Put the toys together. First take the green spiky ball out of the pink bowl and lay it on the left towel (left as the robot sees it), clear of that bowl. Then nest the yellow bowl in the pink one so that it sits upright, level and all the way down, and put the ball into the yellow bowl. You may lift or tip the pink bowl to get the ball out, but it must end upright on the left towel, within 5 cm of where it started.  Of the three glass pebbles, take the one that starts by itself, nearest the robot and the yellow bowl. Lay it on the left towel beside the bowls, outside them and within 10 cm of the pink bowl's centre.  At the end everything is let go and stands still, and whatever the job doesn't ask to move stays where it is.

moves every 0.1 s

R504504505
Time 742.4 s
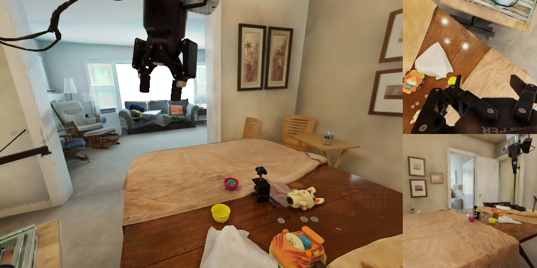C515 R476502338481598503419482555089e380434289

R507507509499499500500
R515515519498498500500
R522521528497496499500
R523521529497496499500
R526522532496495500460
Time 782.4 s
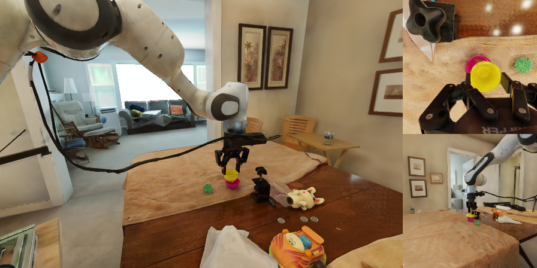C515 R527580404497600502405497470059e439465340

R506501500498501496490
R503502500498501497490
R502501499
R501501498
R501500497
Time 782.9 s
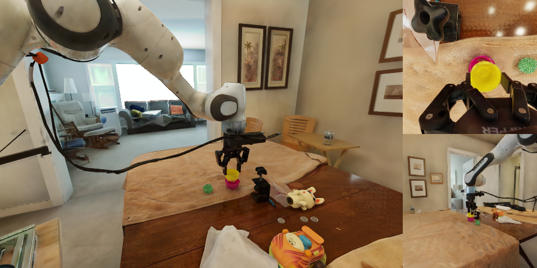C515 R528581404500600500404500471059e439466341

R500500498
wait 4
R499500500
R500501500
R500504499
R501506500
R501508500
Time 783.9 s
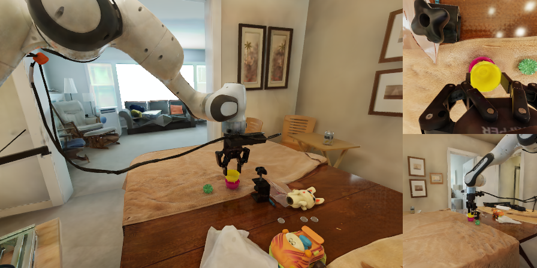C515 R528581404500600500404500471059e439466341

R502509500
R502509500
R502509500
R502509500
R502509500
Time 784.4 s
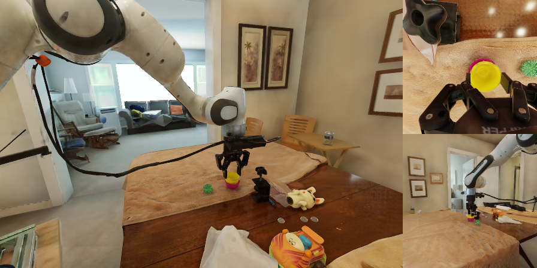C515 R528584404500600500404500471059e440467341

R502509500
R502509500
R502508500
R502507500
R502505500
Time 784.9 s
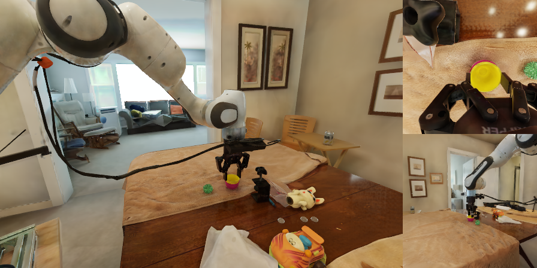C515 R528587404500600500404500471059e440468342

R501504500
R501504500
R501504500
R501504500
R501504500
R501504500
R501503500
R501503500500500501515
R501503500500500501515
R501502500500500501515
R501501500500500501510
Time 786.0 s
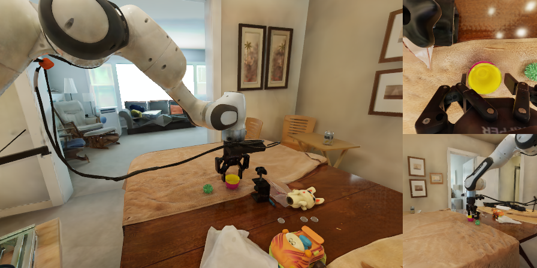C515 R528589403499600499404499471073e441469342

R503491501
R503482502
R492473498
R480467494
R463470487500500501486
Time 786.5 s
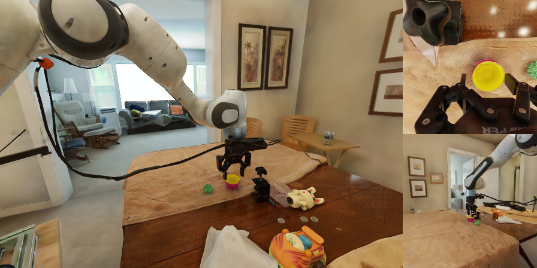C515 R529586404501600500404501472073e440468342

R449475482500500502485
R439481479499500502488
R436488477
R437492477
R441494478
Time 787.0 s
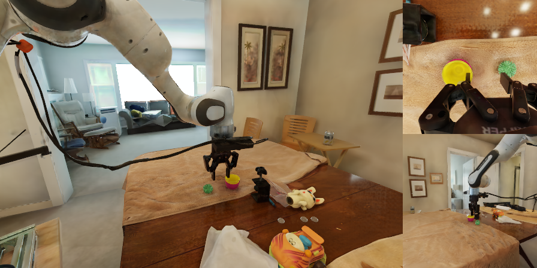C515 R514584399499600500404499471060e433458338

R455492482
R466498486
R475502489
R480506492
R483505493
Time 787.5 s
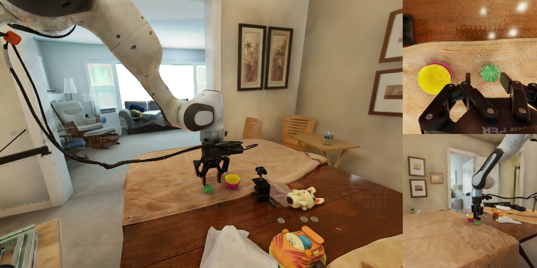C515 R506587395499600500404499471060e429454336

R486504496
R489503498
R491503499
R492503499
R493504500
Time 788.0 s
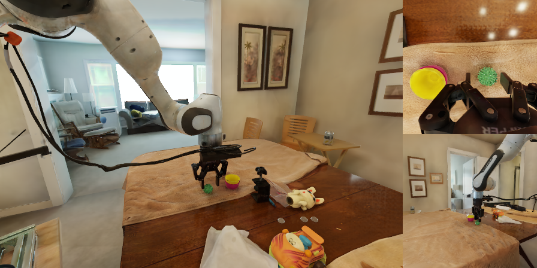C515 R505590395499600500404499471060e429454336

R493504500
R493504500
R493502500
R493500500
R493498500
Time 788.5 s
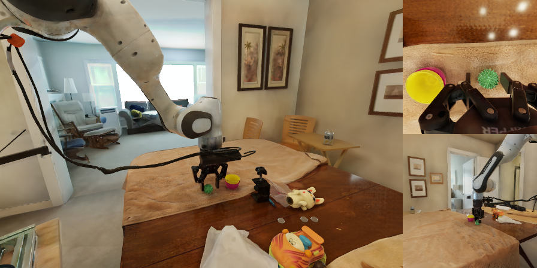C515 R504592394499600500404499471060e430455337

R493497500
R494496500
R495496499
R496495498
R498495498
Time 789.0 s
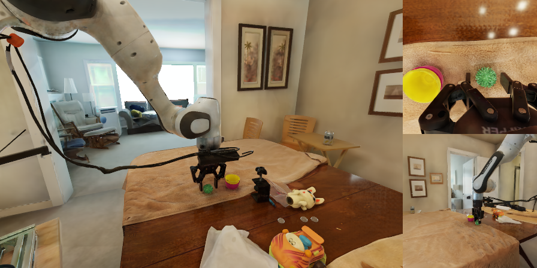C515 R503592395499600500404499472060e430455337

R499495498
R499496498
R500498499
R500500499
hold
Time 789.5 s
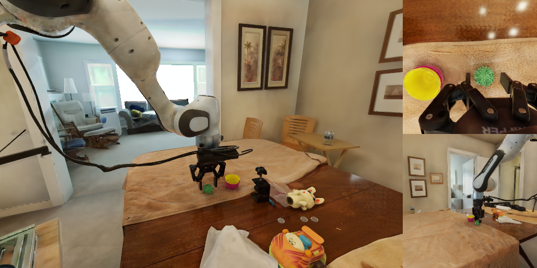C515 R503591395499600500404499471060e429454336

hold
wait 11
R501501500500500500460
R501502500500500500460
R501502500500500500460
R501502500500500500460
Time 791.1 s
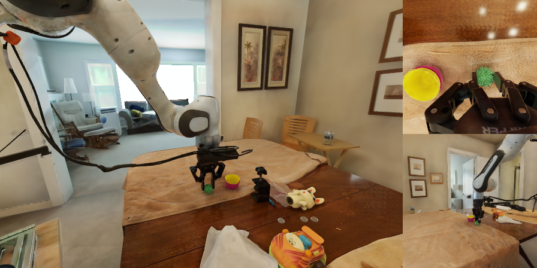C515 R502591394499600500404499471034e429454336

R501501500500500500461
R501500500500500500471
R501494501500500500473
R501487501500500500473
R503470501500500500473
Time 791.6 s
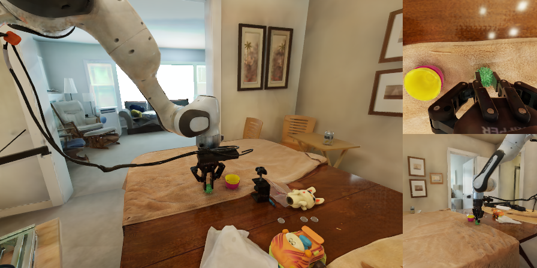C515 R503590395500600500404500472027e429454336

R503455500
R514453503
R524456506
R533465509
R539480511
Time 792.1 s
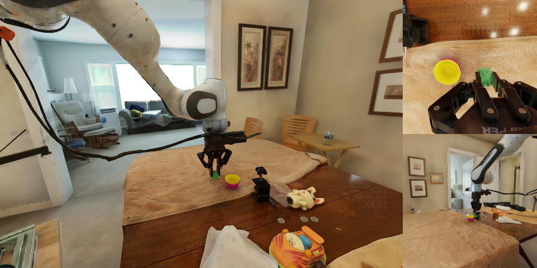C515 R511576397501600500404501473027e428453335

R543493514
R543502515
R533507514500497501490
R527512513500497501490
R522514512500497502490
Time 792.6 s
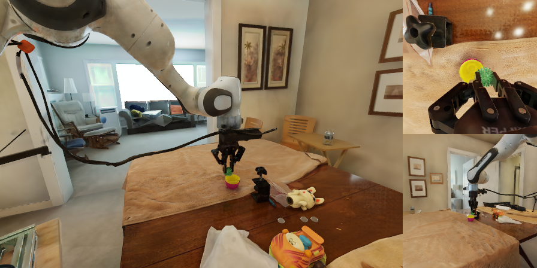C515 R524576400501600500404501473026e434459338

R518513511500497502490
R515510509
R509510507
R504509505
R501509504
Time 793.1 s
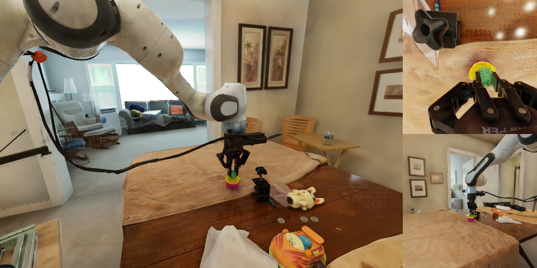C515 R528581402501600499404500473026e439465340

R499506504
R499505504
R499505504
R500506504
R500507504
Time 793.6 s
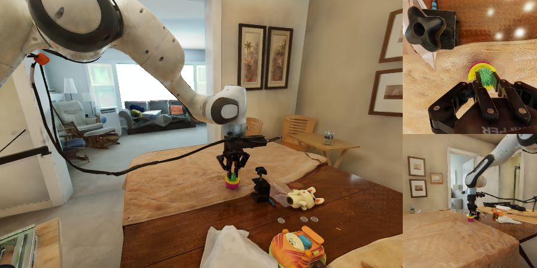C515 R528583402500600499404499473026e439466341

R500505505
R501503505
R501501505
R501499505
R501499505
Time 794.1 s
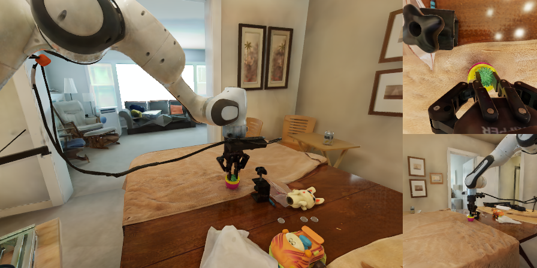C515 R528584402499600499404499473026e440467341

R501499505
R500500505
R500500504
R499501504
R499501504
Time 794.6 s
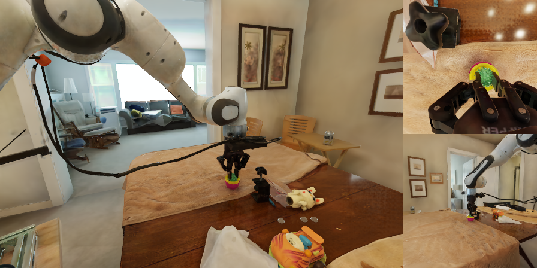C515 R529584402500600499404499471026e440467341

R499501503
R499500503
hold
hold
hold
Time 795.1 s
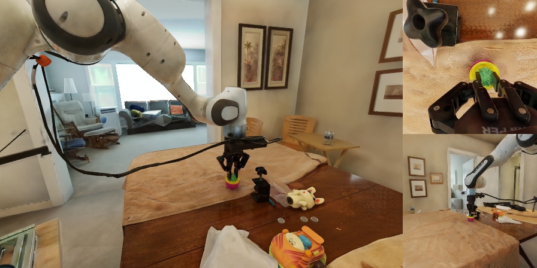C515 R528584403499600500404499471026e440467341

hold
hold
R500500500500500500514
R500500499500500500512
R500500499500500500512
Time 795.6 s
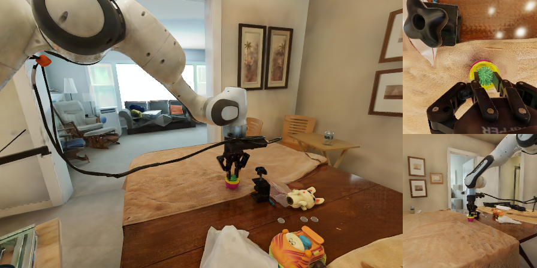C515 R528584403499600500404499471035e440467341

R500500500500500500506
R500500500
hold
R500493500
R500487500
R494481487500503500500
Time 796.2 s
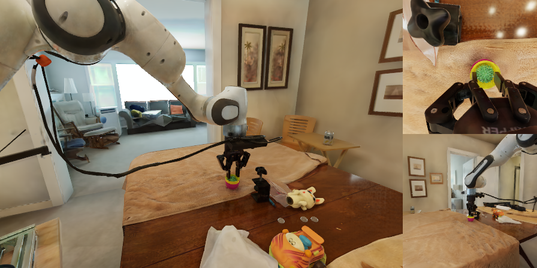C515 R529583403500600501404500471038e440467341

R487478473499506500500
R485480471499506501500
R483483460499509501508
R482487453499511501508
R482490446499513500506
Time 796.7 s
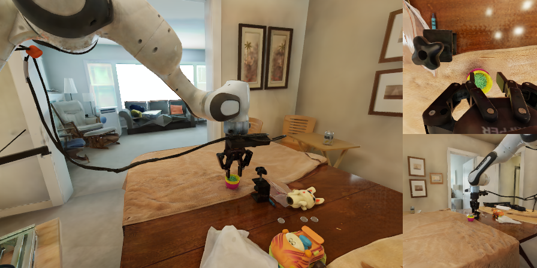C515 R528579394499600500403500478046e437461337

R483493457499511500500
R488493456499513500500
R493493456500515500500
R498493451500517500500
R497493461500513500500
